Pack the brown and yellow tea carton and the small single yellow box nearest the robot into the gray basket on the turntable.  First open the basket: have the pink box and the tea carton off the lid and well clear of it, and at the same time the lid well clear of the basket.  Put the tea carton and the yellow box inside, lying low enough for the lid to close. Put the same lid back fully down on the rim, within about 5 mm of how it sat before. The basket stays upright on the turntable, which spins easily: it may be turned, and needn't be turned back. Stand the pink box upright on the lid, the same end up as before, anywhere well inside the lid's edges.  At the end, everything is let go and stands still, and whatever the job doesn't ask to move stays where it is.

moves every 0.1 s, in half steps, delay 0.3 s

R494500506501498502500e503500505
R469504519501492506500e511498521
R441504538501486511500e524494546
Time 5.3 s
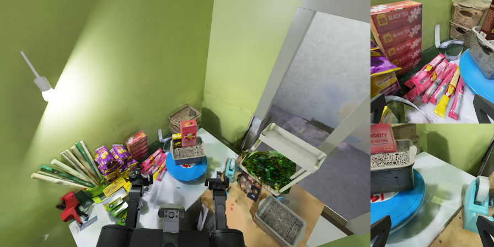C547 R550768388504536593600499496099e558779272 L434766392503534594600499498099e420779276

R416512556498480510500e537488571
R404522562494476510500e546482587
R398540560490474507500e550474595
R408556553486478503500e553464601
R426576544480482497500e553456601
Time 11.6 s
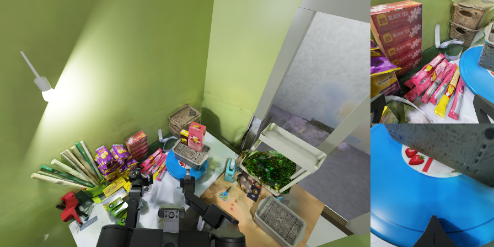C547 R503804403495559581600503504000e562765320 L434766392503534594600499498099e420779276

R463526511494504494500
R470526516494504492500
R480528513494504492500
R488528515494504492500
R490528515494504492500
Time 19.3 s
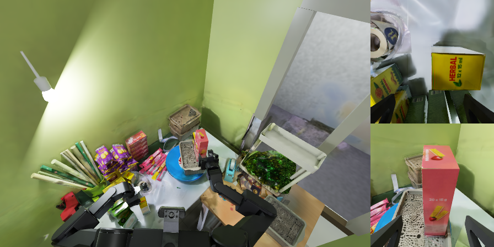C547 R531732407481525595598499520078e602733324 L427788356515598509546501411077e363736297

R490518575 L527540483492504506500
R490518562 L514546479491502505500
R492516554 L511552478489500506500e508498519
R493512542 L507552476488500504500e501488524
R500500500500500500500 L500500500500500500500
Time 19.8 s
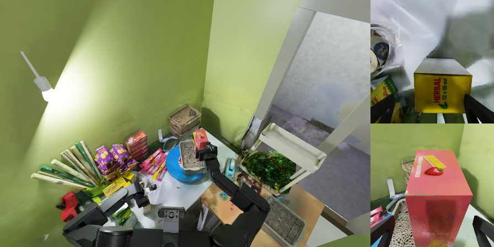C547 R530736423480525595598499521091e597733330 L437790356508599509544504411077e368740306

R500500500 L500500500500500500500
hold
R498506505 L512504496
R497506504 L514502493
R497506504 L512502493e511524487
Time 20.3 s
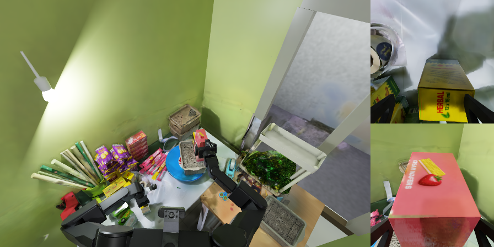C547 R529736427480524595598499520091e594733332 L436791357507599510546506411077e367737309

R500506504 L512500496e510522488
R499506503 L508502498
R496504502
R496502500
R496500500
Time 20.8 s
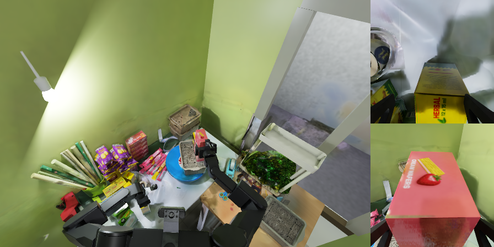C547 R530737428481525595598499520091e594733332 L438791357509599510546505411077e368739307

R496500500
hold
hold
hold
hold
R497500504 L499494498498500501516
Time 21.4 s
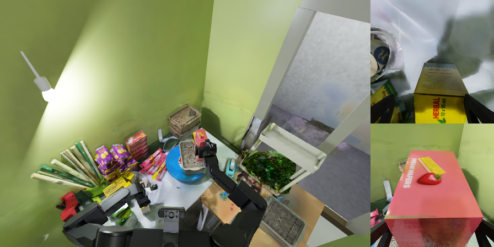C547 R529737428481525595598499520091e594733332 L438792357509599510546505411077e368739307

R498502508 L499490494496502502516
R496500509 L502488495498502501510e488470520
R498498510 L502490490498504501500e485462524
R497494511501502502500 L493490486496506505500
R498494513 L499490485496504502500
R498492508 L505494484498506501500e492472520
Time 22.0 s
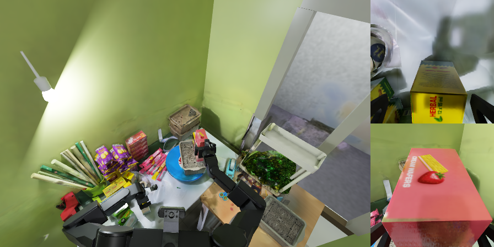C547 R529738429481525595598500520091e593734333 L438792355507600506546502411092e368738309

R503492505 L505496484498506501500e491464525
R504492503 L497498490499506503500
R504492503 L502504495
R504492503 L503510496
R504494503 L503508496e498480517
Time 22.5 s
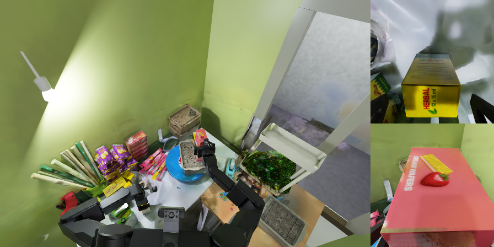C547 R528739430481526595598500520091e592734334 L436792352505600503544501410092e366732313

R503496501 L503510496e498476522
L494508501
L494510501
L496516500
L496512500
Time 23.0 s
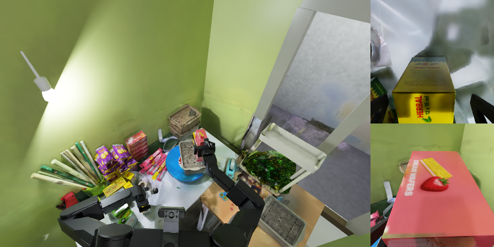C547 R528738430481525595598500520091e592734334 L438794351506600503542500409092e366729315

L497512499e501486515
L500514500e500484518
L495512503
L491506505
L494502501
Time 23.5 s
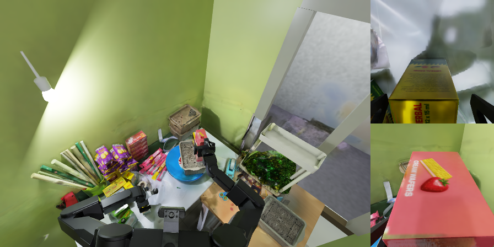C547 R528738430481525595598500520091e592734334 L438797351507600503542500409092e366729316

L496500500
L496500500
L496500500
L496500500
L496500502
L497498504
hold
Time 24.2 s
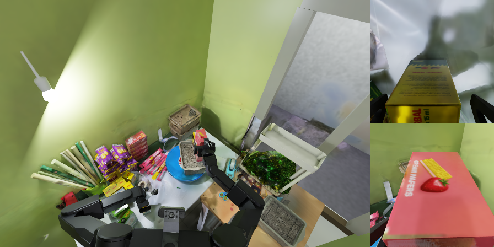C547 R528738430481525595598500520091e592734334 L438798351506600503542500409092e366728318

hold
hold
hold
R500500500500500500460 L500500500500500500460
R500500500500500500460 L500500500500500500460
R500500500500500500460 L500500500500500500460
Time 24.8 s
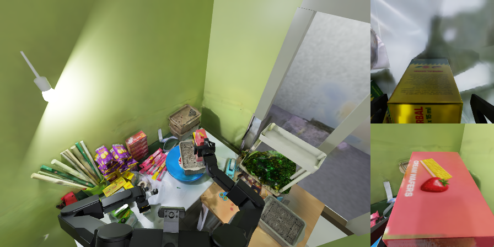C547 R528738430481525595598500520091e592734334 L438798352506600503542500409092e366728318

R500500500500500500460 L500500500500500500460
R500500500500500500460 L500500500500500500460
R500500500500500500460 L500500500500500500460
R500500500500500500460
R501482497 L500488500
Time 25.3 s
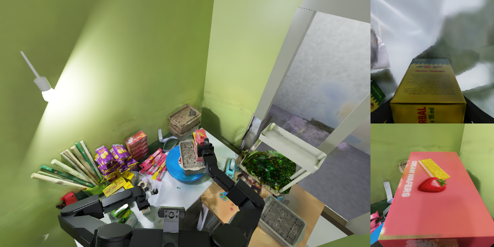C547 R528738430481525595598500520051e592734334 L437798352506600503542500409064e366727318

R502462495 L500474500
R503424489 L508450502
R503388485 L517432507502500499490
R547386500510504502490 L562442524506494494490e526496545
R589412514513508502490 L593466539505490493490e555518570
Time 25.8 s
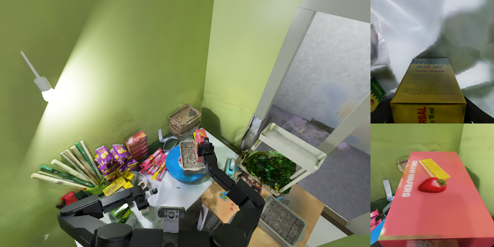C547 R528737430482529594598501519051e593732334 L436796352504600502544500410064e366727319

R634466526506518499490 L613490547501496493490
R652498535502522499490 L608506554501492493490
R644530537501520502490 L578514563502488499490
R637556532500520500490 L566514565502488499490e569496570
R602606521496516500490 L552522547502492499490e554484560
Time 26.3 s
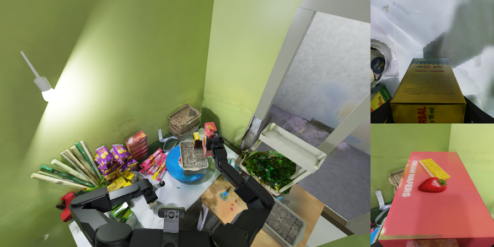C547 R544721431486526596599500514051e601724331 L451788359506600503552500414064e374728329

R570634513496512500490 L531526533
R533650503494508501490 L517532511
R511648499496504502490 L513532500
R491638500 L513524495e513492516
R493630499 L514520493e514488518
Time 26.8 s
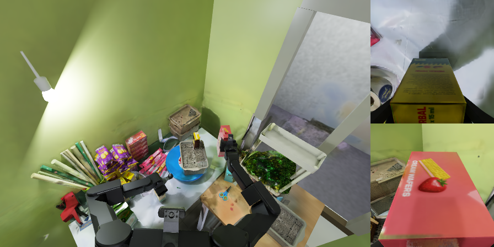C547 R569739438498524597600499502051e605728324 L461793371505600505559502419064e387729341

R502606499 L511508494
R506584499 L512504496
R504558500 L512504496
R497544499 L512504496e510486515
R493534499 L512504496e511484517
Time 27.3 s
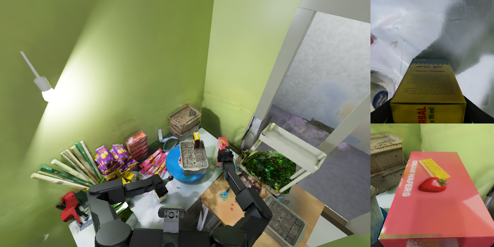C547 R569769438498525597600500502051e599738323 L461798371505600505558501419064e388728343

R492532498 L509502495
R494522497 L508500498
R495512496 L510500497
R494504497 L507500496
R492504498 L504500495
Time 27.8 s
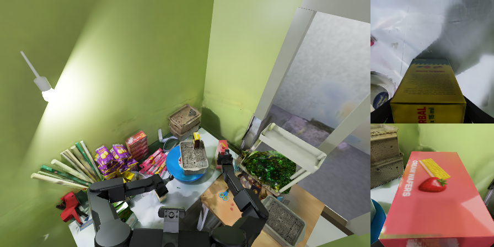C547 R570777438499526597600500501051e596741323 L462798371505600505558502419064e389726345

R492504498
R492504498
R493502499
R493500499
R497500499
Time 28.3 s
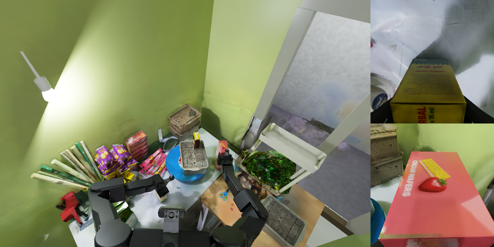C547 R570778438499526597600500501051e596741323 L463798371505600505558501419064e390726345

hold
hold
R500500500500500500528 L497502499500498500533
R500500500500500500528 L497502499500498500533
R500500500500500500524 L498500501500500500529
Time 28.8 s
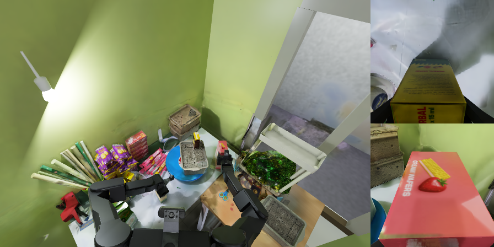C547 R569778438499525597600500501051e596741323 L463798371505600505558501419064e390726345

R497504499498500501506 L499498503500500500509
R497504499
R497504499
hold
R498496483 L500480500
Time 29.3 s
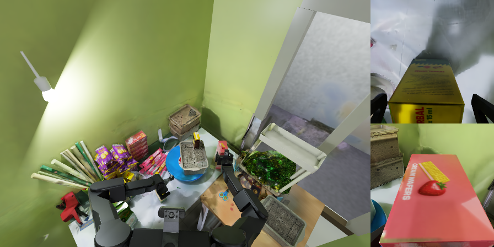C547 R570777438499524597600500501077e596741322 L463798371505600505559501419095e389726345

R500488466 L500464500
R501478438 L504432503503502496500
R519472420 L503402510508502494500
R500442419501502497500 L509390520527508483500e465436503
R473418428502504499500 L515396519539514475500e460442492
R427396464508502502500 L511404512542516478500
R408398492508502502500 L515412510541516476500
